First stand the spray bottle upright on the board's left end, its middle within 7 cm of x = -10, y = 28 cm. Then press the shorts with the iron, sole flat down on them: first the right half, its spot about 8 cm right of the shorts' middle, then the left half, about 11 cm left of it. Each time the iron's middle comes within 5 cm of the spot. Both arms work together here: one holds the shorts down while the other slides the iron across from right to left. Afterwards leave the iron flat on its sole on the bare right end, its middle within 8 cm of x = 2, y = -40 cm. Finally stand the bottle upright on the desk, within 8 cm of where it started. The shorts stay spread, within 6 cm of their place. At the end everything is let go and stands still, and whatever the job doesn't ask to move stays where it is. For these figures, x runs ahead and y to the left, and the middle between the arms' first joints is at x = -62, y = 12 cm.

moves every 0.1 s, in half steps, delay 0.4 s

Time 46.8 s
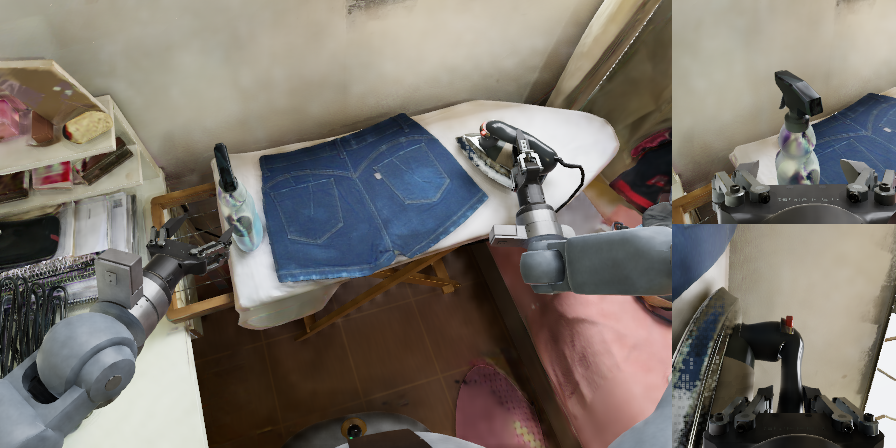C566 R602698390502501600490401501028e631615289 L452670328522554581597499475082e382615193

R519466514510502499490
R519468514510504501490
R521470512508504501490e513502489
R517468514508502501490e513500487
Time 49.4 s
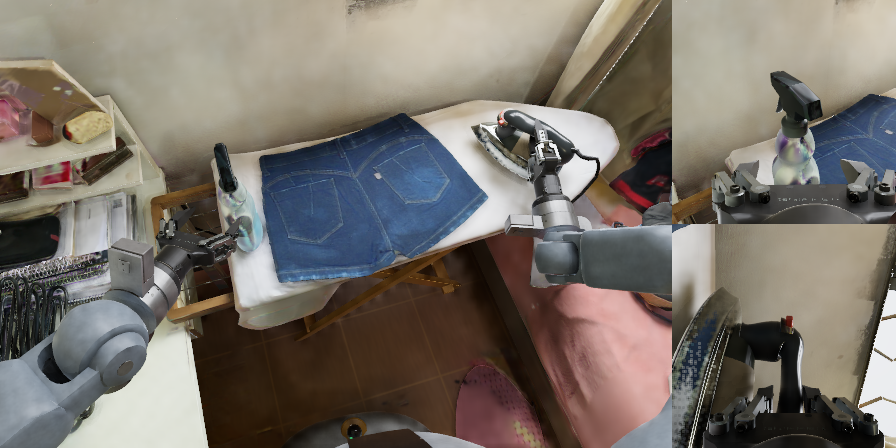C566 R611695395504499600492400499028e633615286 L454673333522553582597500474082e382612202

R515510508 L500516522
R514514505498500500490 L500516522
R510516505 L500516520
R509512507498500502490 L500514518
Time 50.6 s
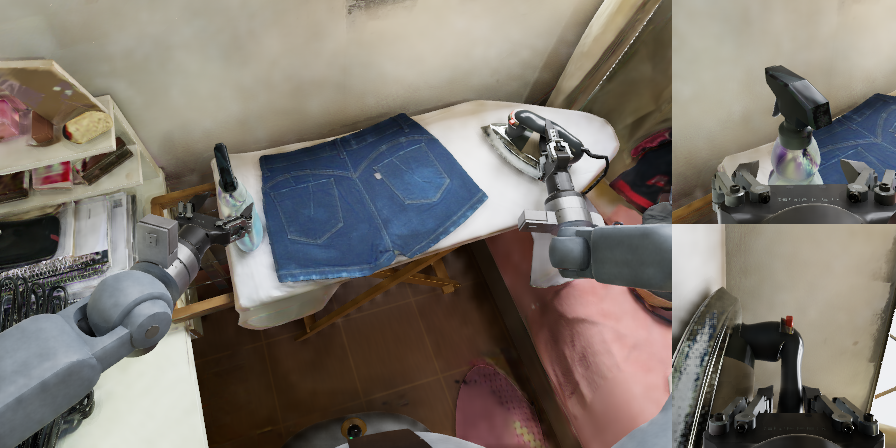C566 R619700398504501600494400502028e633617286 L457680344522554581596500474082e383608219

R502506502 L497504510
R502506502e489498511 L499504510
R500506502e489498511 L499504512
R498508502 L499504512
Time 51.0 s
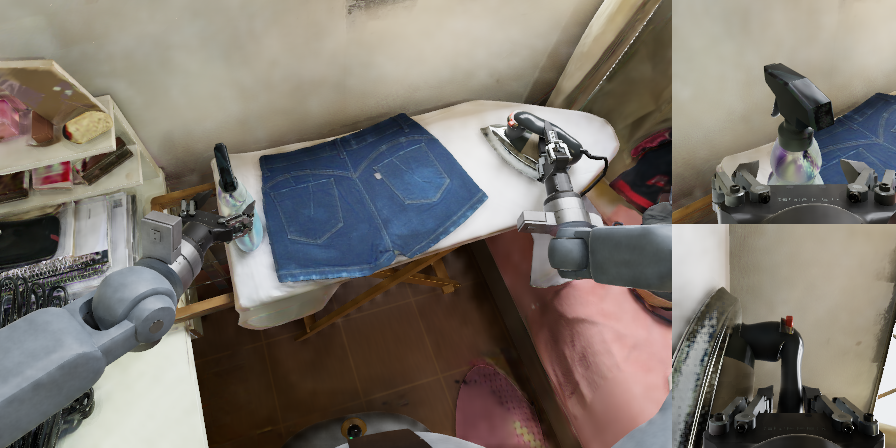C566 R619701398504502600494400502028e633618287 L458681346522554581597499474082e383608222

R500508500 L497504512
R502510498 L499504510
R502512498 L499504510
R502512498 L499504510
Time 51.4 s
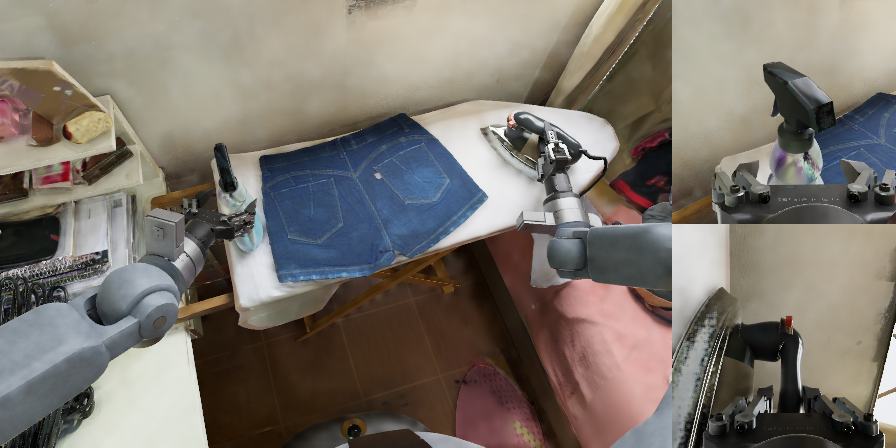C566 R619701398504501600495400501028e632618288 L458682347522554581597500474082e383608224

R502512498 L497502508
R502512498 L498500504
R502512498 L498498504
R502512498 L498498504
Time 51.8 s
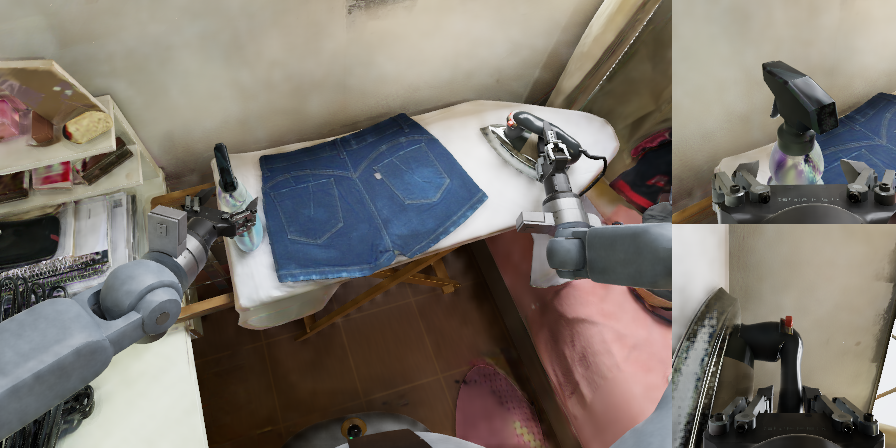C566 R619701399503500600495400501028e631618288 L459683349522554581597500474082e384608226

R502512496
R502510496
R502510496
R500510496
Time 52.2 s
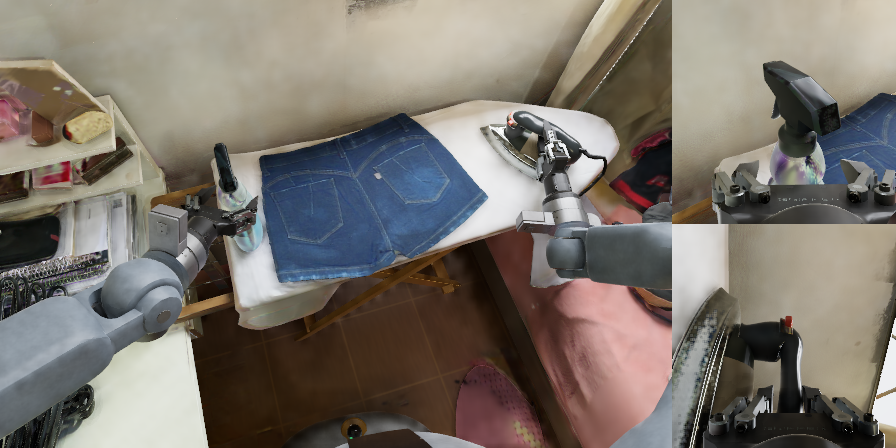C566 R619701399504500600494400500028e631619288 L458683349522554581597499474082e384608226

R500508496
R500508496496500502517 L500500500500500500460
R500508498498500502517 L500500500500500500460
R500506496498500500515 L500500500500500500460
R498502498500500500505 L500500500500500500460
L500500498500500500460
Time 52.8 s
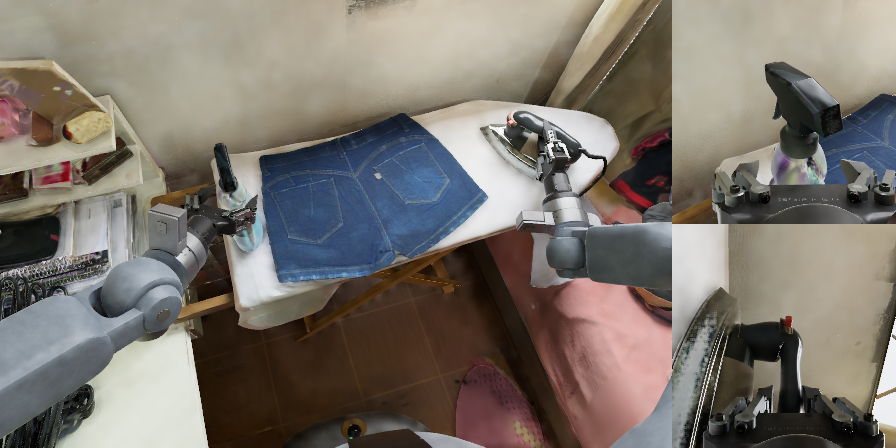C566 R619701399504500600495400501029e631619288 L458683349522554581597499474077e384608226

L500500498500500500460
L500500500500500500460
R493498489 L500490498
R490498477 L500480498
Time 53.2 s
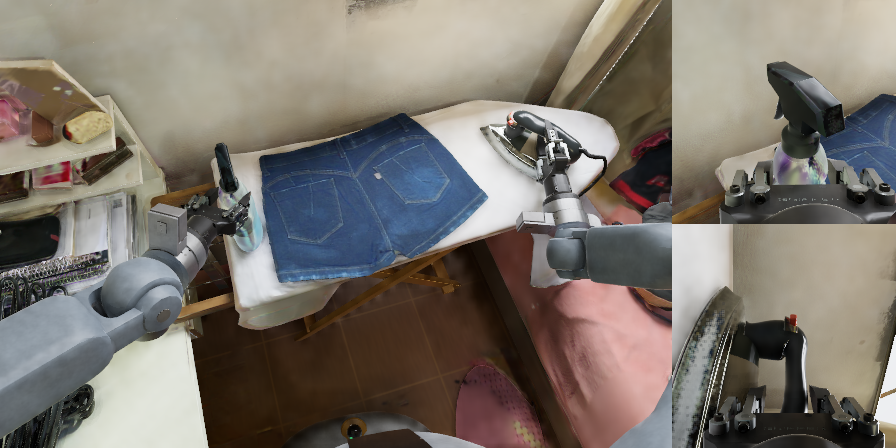C566 R619703399504502600495400502043e631619288 L458683349522554581597499475051e384608226

R491498471 L500472500
R493498471 L502464502
R492498475 L502466502
R492498477 L502470500
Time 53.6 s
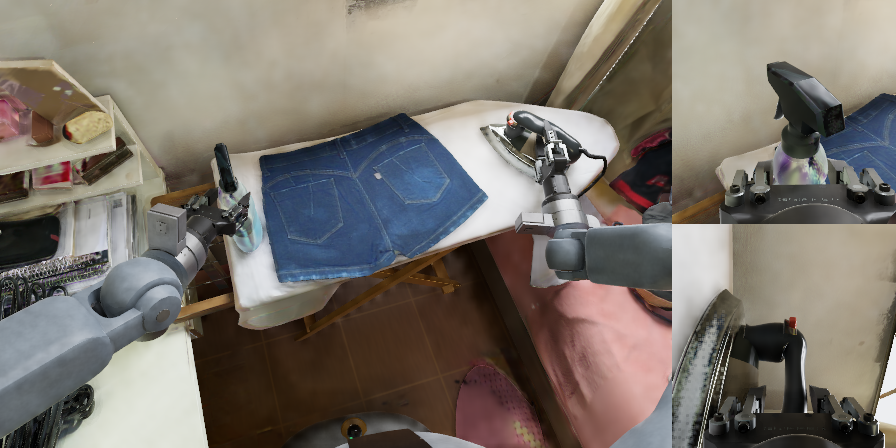C566 R618702397504502600495400502043e631618288 L458683349522554581597499475051e384608226

R494498479 L500472500
R496498480 L500474500
R498498482 L502474502
R497498486 L502478502
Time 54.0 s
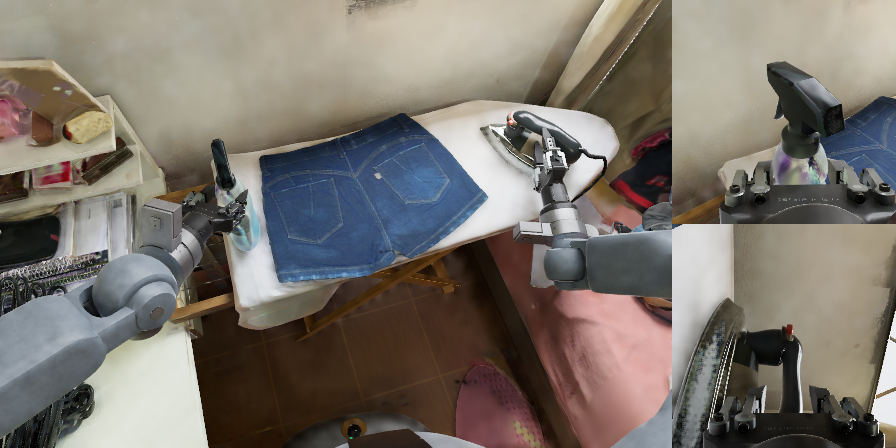C566 R616702392504502600495400502043e633617286 L458679349522555581597499475051e383607224

R497498488 L502478502
R497498488 L502480500
R499500488 L502478500
R499498488e514504485 L502480500
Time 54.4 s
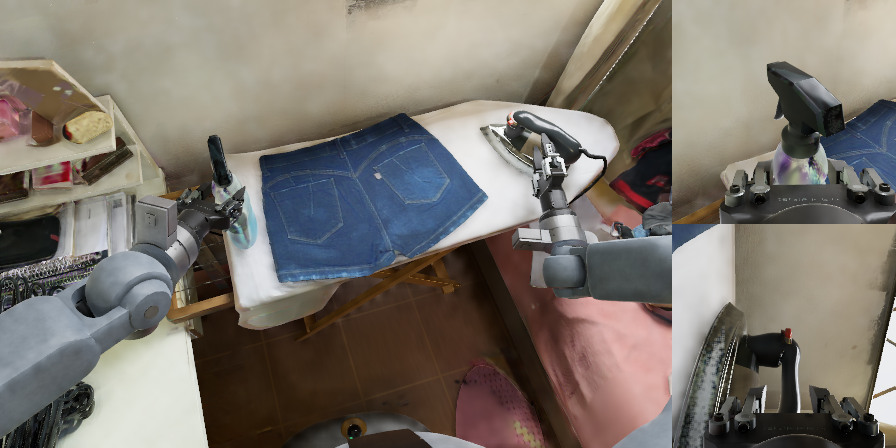C566 R615702389504502600495400502043e634617285 L457676348521555581597499475051e383606222

R499498490e514504485 L502482500
R501500490 L502482500
R497502490 L500482500
R499500490 L500482500
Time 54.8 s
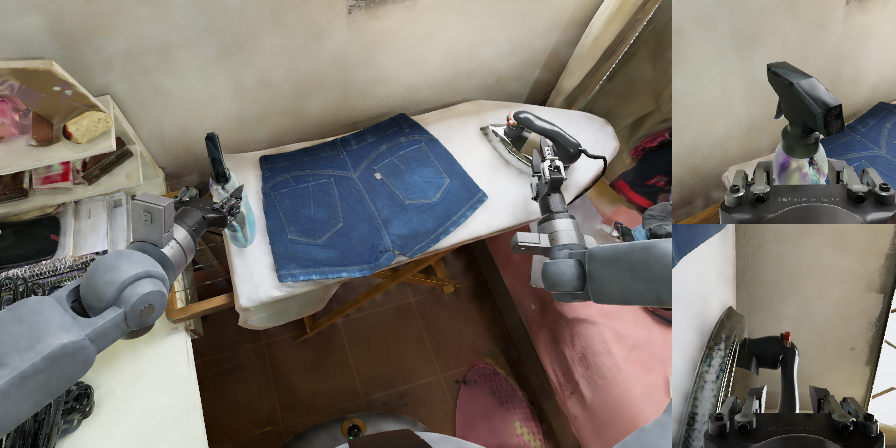C566 R614701387504502600495400502043e635616284 L457673348521555581597499475051e383606221

R499500490 L502482500
R499500490 L502482500
R499498490 L502482502
R499498490 L500482502
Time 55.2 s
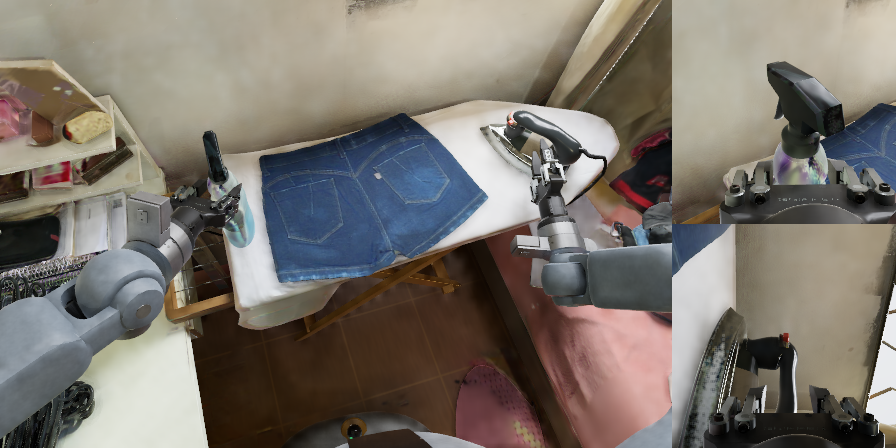C566 R613701385504502600495400502043e637617283 L456672347521555581597499475051e383606219

R501498490 L502482500
R501500492 L502484500
R502500496 L504488500
L502490502
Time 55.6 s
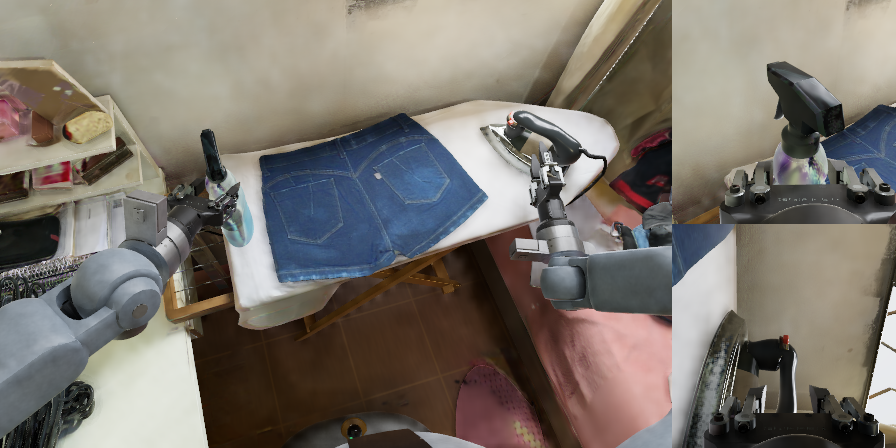C566 R612701383504502600495400502043e637617282 L456670347521555581597499475051e383606218

Re507504493 L502490502
Re507504493 L502490502
R504500496 L502494502
L502496500
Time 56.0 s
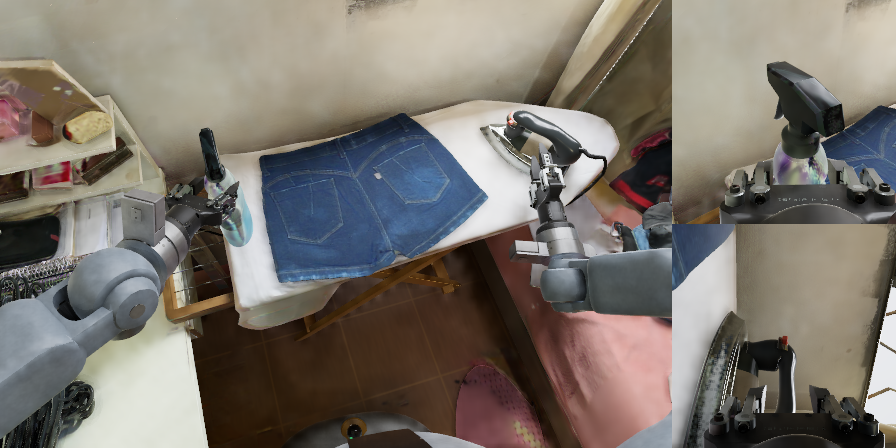C566 R612701382504502600495400502043e637617282 L456669347521555581597499475051e383606218

hold
L492498499e499504490
L466504497502498496490e495518465
L429512489505492490490e493534429
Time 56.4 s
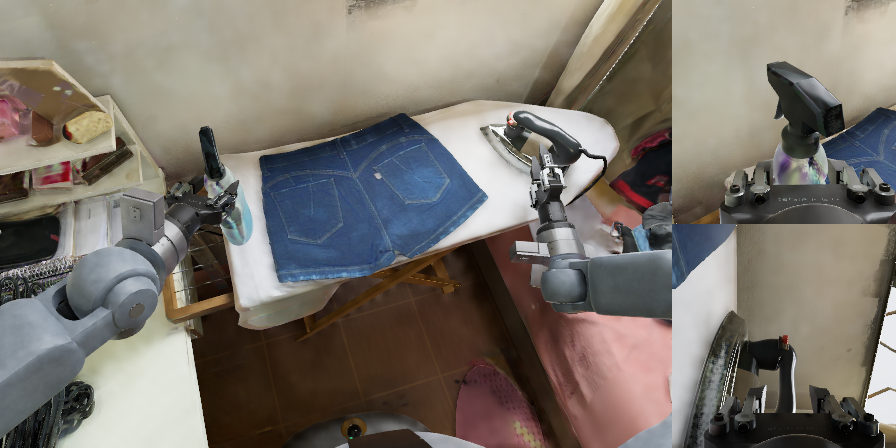C566 R612701382504502600495400502043e638617281 L456669347522554581597499475051e382606217

L386522475505486486490e497544393
L356530453505484488490e505544366
L332538429505480492490e521538347
L319548401502478498490e538524339
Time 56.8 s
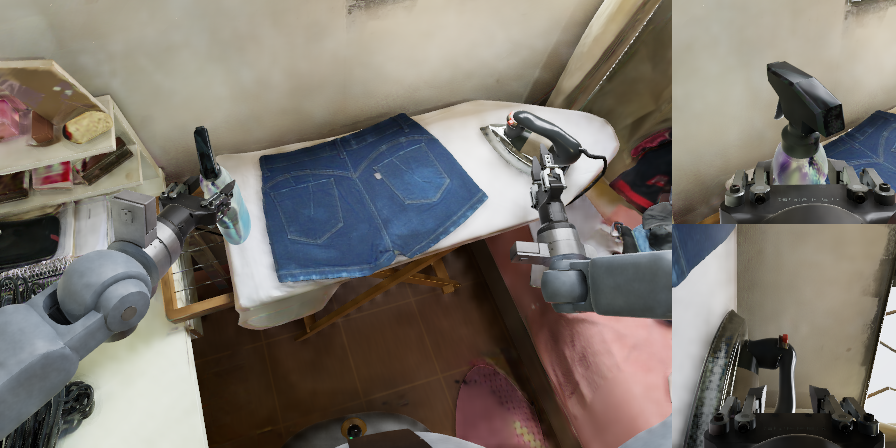C566 R613701382504502600495400502043e638617281 L452668346523552582597498475051e382609211

L323552376500480502490e556512339
L333554357495482506490e569496350
L352548351491484509490e573482369
L379538359489486509490e571474395
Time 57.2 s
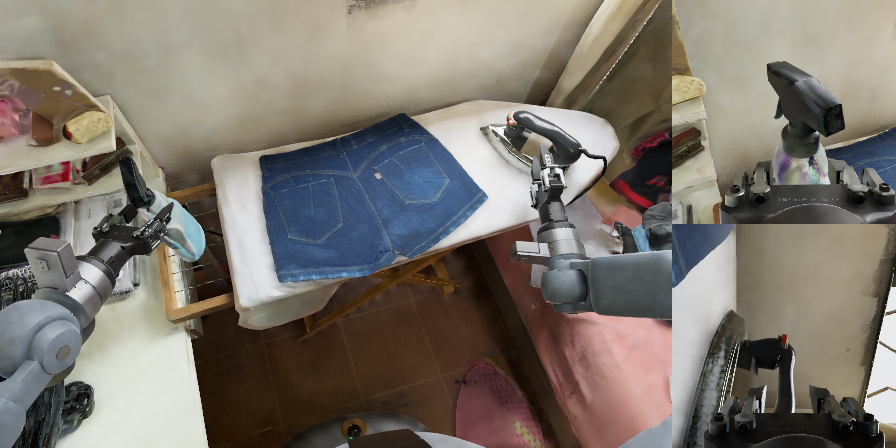C566 R613701382504502600495400502043e638617281 L423673335517547587599492485051e385616185

L413526385491490507490e560474424
L451516427493494505490e539482456
L481508470e516492483
L497502494
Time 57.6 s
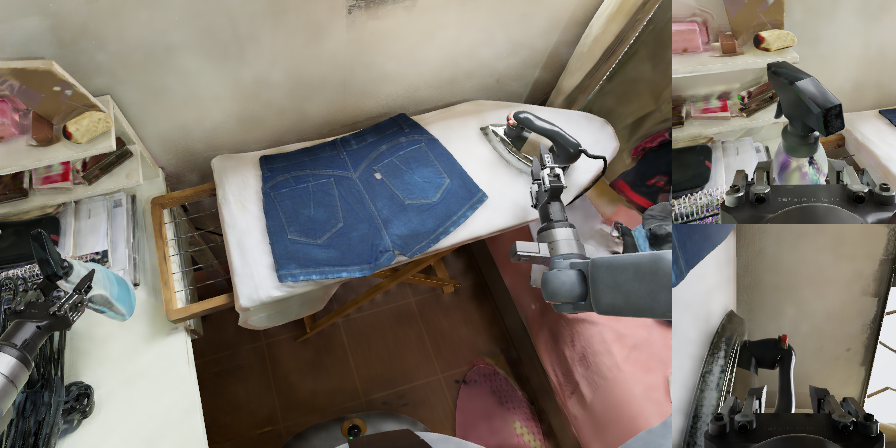C566 R613701382504502600495400502043e638617281 L392683306505551586600496496051e397616156

hold
hold
hold
hold
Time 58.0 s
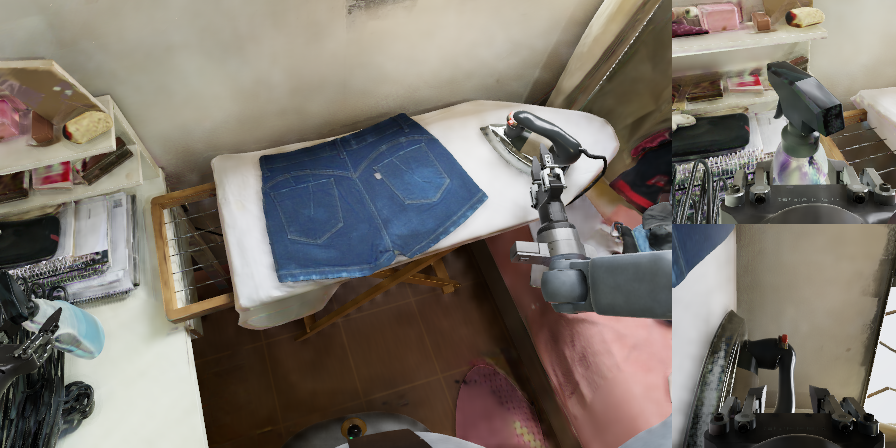C566 R613701382504502600495400502043e638617281 L383685294500554584600500500051e405613147

L500514500
L500526500
L500532498
L498530498
L498528500e496514504
L498526500e498516504
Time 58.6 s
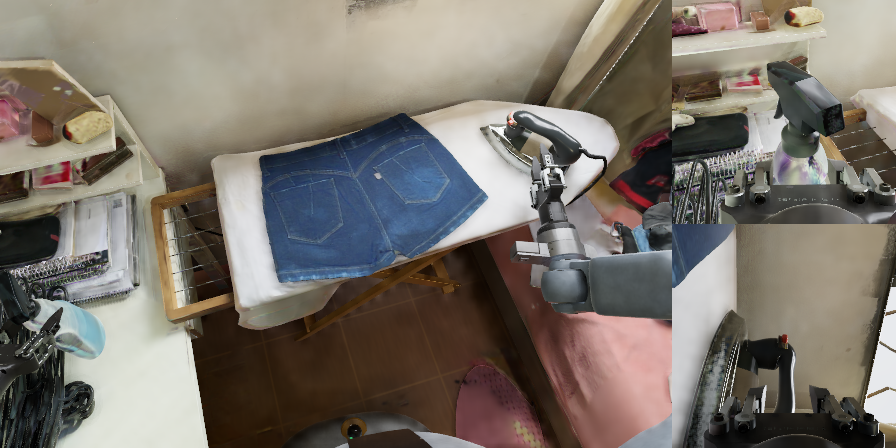C566 R612701382504502600495400502043e638617281 L383687294500554584600500500051e404613148

L498520500
L498518500
L498518502
L498514502
